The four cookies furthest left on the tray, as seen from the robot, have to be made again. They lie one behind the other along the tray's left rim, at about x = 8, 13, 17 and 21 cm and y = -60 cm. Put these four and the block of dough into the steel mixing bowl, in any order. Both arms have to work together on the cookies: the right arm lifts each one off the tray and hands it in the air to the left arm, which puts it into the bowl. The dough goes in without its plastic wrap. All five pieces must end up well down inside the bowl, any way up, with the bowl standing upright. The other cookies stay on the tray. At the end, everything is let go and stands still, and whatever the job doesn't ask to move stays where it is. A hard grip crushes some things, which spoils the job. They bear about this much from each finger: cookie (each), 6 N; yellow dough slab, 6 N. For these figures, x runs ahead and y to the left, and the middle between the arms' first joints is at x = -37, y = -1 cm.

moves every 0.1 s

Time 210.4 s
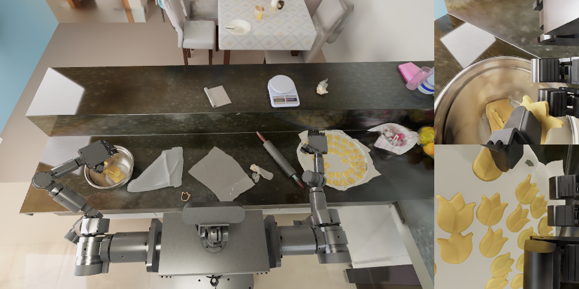C561 R648805421508596527441526424040e620780293 L361767378463593508535506593005e365767303

R503514500 L487509499499500500507
R500506500 L495504499500500500507
L499501500500500500507
L500500500499500500507
L500500500500500499507
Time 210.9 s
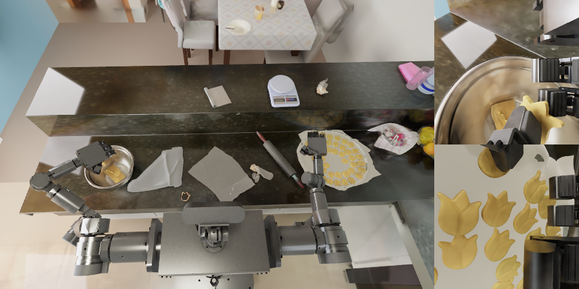C561 R649808421509596527441527424040e623780293 L359769378463593508535506593005e363767302

L500500500500500500507
L500501499499500500507
L500500500500500500507
R499504500 L500505500500500500507
R498508500 L500511499500500500507
R499508500 L501514499500500500507
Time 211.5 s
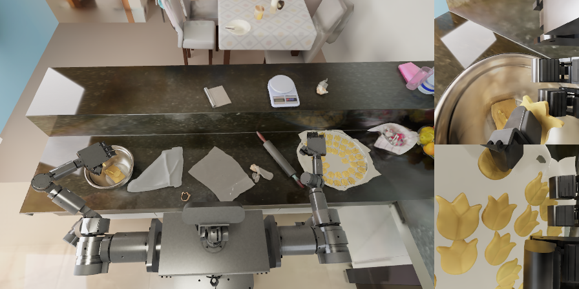C561 R648810422508596527441527424040e623779293 L359772378463592508536506593005e364768301

R501506500 L501515500500500500507
R501505500 L501515499500500499507
R500504500 L500515499499500499507e499505488
R501502502500502500500 L500514499499500500506e498505488
R503501503500504500500 L501514499500500500506
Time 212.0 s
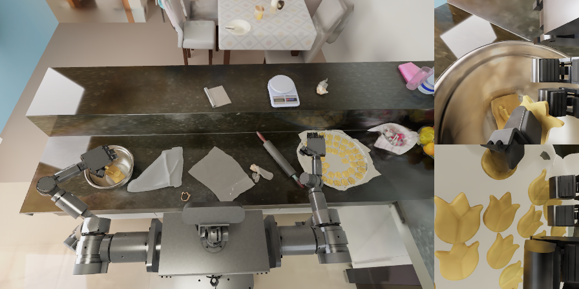C561 R649811422509596528439527425039e622779294 L359779377463593508536506593005e365771296

R503501504500505500500 L501515499500500500507
R504500505500506500500 L500515499500500500507
R504500506500507500500 L500515500500500500507
R504501507500507500500 L501515499500500500506
R503501507500507501500 L501514499500500500506
